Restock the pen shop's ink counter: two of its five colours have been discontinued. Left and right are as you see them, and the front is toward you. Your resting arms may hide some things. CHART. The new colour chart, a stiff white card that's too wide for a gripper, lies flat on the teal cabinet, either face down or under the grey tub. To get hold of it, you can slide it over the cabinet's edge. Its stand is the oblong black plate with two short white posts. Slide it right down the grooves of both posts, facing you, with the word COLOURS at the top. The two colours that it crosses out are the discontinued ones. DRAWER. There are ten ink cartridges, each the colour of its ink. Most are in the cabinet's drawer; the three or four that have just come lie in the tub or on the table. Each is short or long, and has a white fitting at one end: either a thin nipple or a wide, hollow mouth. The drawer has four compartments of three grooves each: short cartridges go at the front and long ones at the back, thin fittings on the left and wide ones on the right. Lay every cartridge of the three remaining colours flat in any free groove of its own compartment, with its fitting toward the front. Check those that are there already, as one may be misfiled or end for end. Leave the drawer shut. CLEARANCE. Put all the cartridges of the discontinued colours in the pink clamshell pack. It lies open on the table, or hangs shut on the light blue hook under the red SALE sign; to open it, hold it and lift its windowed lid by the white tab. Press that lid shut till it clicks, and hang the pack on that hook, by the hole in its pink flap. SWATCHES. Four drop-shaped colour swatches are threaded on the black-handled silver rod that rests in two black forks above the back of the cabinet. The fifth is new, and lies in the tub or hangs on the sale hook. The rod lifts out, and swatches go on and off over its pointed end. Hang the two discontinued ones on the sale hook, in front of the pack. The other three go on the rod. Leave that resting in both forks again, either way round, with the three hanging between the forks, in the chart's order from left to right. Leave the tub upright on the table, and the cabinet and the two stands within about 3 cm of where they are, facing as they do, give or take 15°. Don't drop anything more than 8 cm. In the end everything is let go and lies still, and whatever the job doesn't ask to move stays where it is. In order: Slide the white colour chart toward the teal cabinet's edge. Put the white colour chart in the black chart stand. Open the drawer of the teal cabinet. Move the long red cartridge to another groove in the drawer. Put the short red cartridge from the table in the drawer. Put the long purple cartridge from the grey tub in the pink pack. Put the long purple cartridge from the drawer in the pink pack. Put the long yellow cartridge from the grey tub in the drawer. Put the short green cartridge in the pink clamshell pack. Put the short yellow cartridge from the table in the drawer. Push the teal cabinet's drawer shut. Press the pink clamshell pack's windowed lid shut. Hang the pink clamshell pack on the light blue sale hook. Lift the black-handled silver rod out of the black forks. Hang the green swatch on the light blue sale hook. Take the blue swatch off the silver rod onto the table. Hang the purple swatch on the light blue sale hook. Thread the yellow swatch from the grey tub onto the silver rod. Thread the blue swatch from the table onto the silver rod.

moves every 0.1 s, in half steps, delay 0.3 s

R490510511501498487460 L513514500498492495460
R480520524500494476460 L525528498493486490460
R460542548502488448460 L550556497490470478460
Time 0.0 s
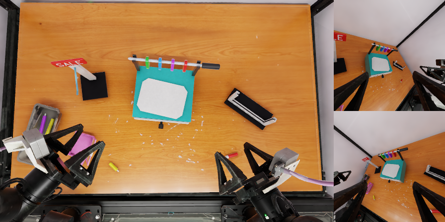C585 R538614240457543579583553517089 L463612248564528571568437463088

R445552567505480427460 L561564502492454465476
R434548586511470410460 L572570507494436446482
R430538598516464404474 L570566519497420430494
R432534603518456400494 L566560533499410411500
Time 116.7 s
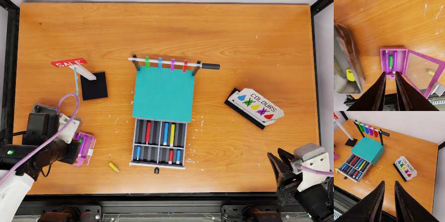C585 R564620237474571565593501536018 L428673235499600503597502476017

L540490415508414510500
L538508423512410508500
L539516434517408506500
L544528448523406502500
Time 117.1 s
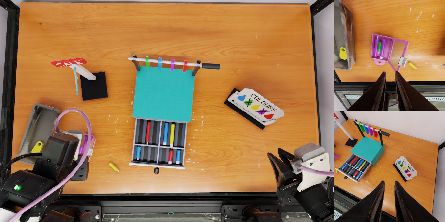C585 R564620237474571565593501536018 L438664225495599509600505499017

L549538461529404498500
L555558477535404492500
L564574495539404487500
L556572508535416486500
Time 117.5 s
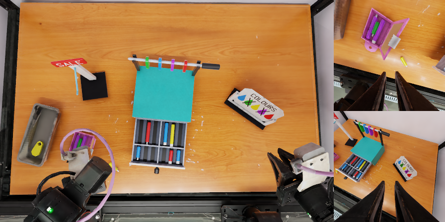C585 R564620237474571565593501536018 L447667215489599512595507531017

L547558517532432484500
L529530522525452485500
L514512517518468489500
L502504510511480494500
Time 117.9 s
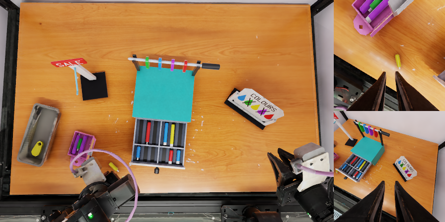C585 R564620237474571565593501536018 L456677211485597520579500562017

L494504504507488499500
L491504500505492503500
L487504499505494504500
L489502499503496503500
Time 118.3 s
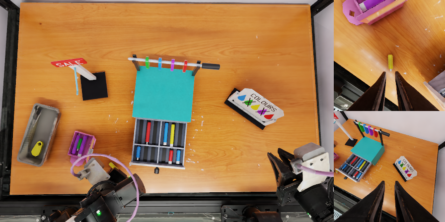C585 R564620237474571565593501536018 L460680214488596524568490572017

L492500498
L496500500
hold
hold
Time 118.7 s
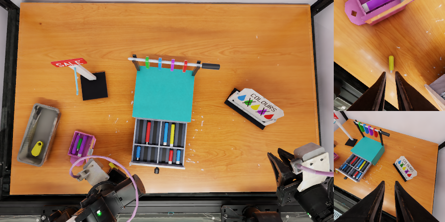C585 R564620237474571565593501536018 L459680214487596526566489574017

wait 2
L495506506506500501500
L490516513513500501500
L487520518517500501500
L492518523521500499500
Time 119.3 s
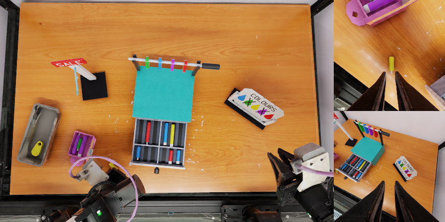C585 R564620237474571565593501536018 L459680214486596526566489574017

L503508521518500495500
L509500518513500495500
L511494514510500493500
L511492510507500494500
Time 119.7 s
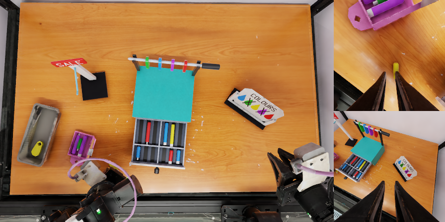C585 R564620237474571565593501536018 L455684214483594531566488574017

L507494508506500496500
L506494505
L503504508
L499516511
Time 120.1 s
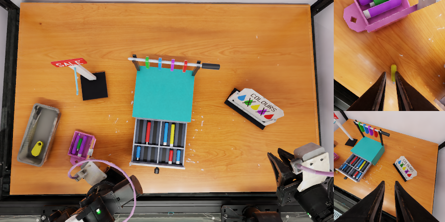C585 R564620237474571565593501536018 L456684216484593534566484573017

L497524512
L497530512
L498524510
L497518507
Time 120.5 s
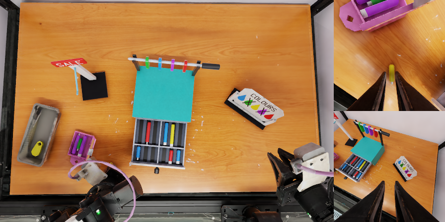C585 R564620237474571565593501536018 L456685217486592536566481573017

L498512504497504503500
L496512500496504505500
L494512499494504504495
L493512497493502506495
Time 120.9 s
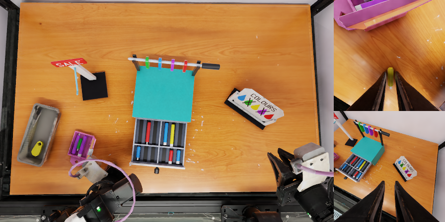C585 R564620237474571565593501536018 L457687218487592538565479573017

L493512497494502504492
L496510494494502504495
L497510492492502503500
L497510492493502501500
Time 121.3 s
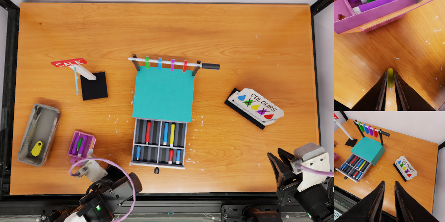C585 R564620237474571565593501536018 L456687219486591539565479573012

L497510492493502501500
L497510492493500501500
L497510492493500501500
L497490492493500501500
L497468492493500501500
